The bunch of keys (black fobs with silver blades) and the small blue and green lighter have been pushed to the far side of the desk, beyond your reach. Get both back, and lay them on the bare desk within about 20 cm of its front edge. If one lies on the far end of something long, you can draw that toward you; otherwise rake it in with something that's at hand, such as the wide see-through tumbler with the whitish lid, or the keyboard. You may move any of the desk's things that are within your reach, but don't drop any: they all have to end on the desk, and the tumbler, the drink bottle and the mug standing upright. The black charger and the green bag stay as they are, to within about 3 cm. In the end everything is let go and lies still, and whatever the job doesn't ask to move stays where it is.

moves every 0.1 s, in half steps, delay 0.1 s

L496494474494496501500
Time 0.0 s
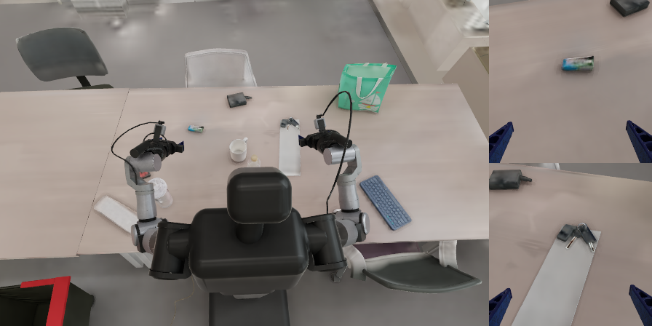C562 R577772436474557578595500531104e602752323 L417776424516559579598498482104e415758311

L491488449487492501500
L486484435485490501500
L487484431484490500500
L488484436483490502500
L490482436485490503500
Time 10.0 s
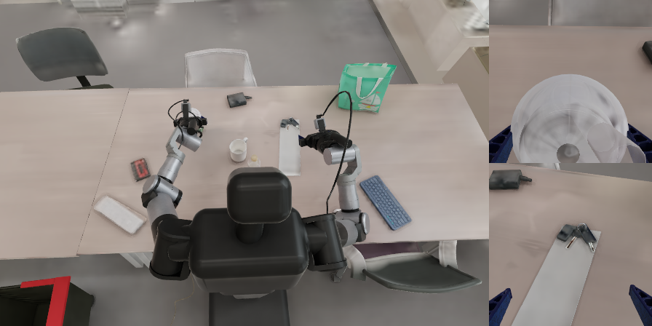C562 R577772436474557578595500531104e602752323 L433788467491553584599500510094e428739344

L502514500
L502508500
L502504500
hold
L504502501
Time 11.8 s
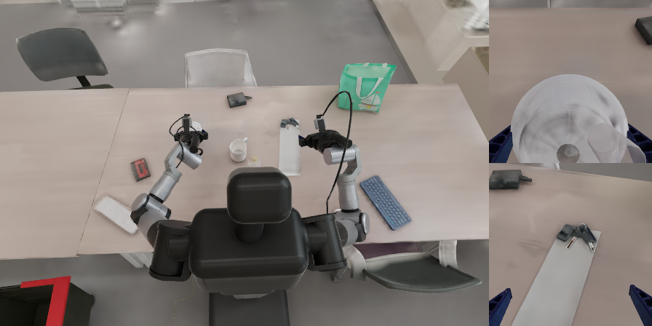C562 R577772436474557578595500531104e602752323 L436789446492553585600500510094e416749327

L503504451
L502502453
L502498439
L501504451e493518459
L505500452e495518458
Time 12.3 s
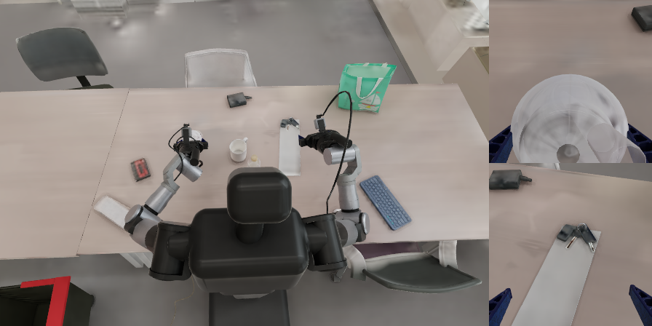C562 R577772436474557578595500531104e602752323 L437789432492553584600501510094e411753316

L504498437
L503502451
L500502455
L501498443
L503496441
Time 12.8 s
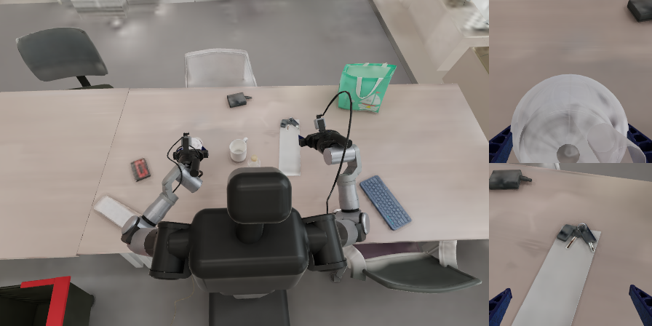C562 R577772436474557578595500531104e602752323 L439789419492553584600500510094e409755308

L504488456
L499468475
L498456489
L498444502
L499440506e498492518
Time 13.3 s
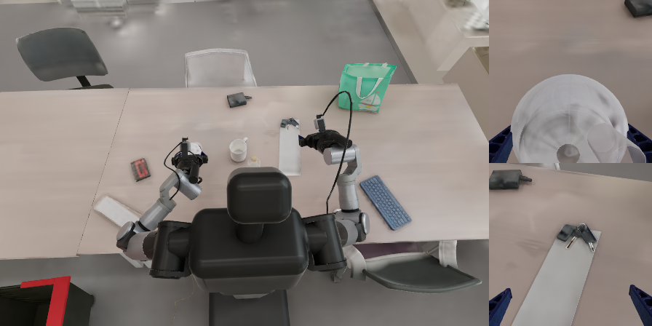C562 R577772436474557578595500531104e602752323 L439782413492554584600500510094e407754304

L497462505e502498511
L500484502
hold
hold
hold
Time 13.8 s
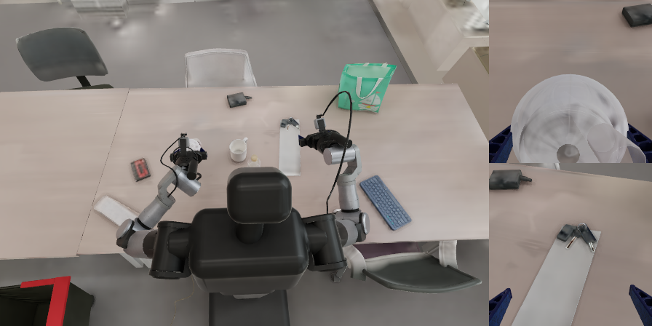C562 R577772436474557578595500531104e602752323 L439777414492554584599500510094e405752307

hold
L480500499492496498490
L459502499484494496490
L436496502479490495490
L426498500475486494490
L450492503486490499490
L451496501484492496490
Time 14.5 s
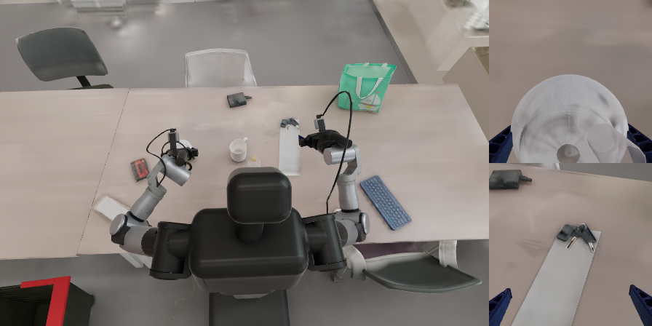C562 R577772436474557578595500531104e602752323 L427777413488567573598498518094e402746311

L437502496475490494490
L436494504482490498490
L442494503482490496490
L433500497475488494490
L442496501482490496490
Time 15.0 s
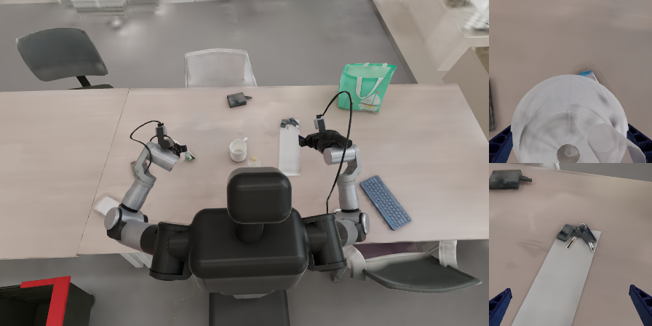C562 R577772436474557578595500531104e602752323 L413778412487582556597498525094e399739317

L442498501482490496490
L433502495475488494490
L443496499480488496490
L453506500484490496490
L455516498482492496490
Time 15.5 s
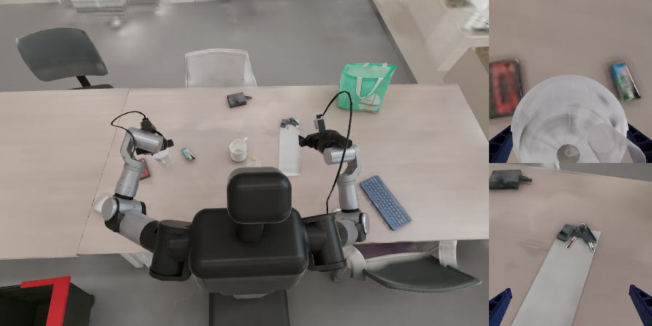C562 R577772436474557578595500531104e602752323 L399779412487591540594499534094e399732325

L460514497484492496490
L474516498490494498490e497478512
L482522498494496499490e495484503
L484522498
L488516499496498499490
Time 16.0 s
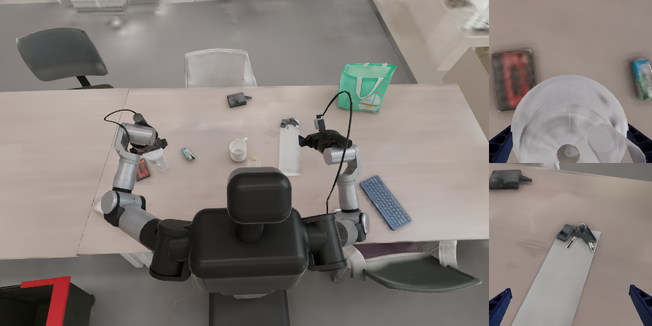C562 R577772436474557578595500531104e602752323 L393783412487594533593500537094e399729328

L492514498
L498516500
L500516500
L498520498
L498516498
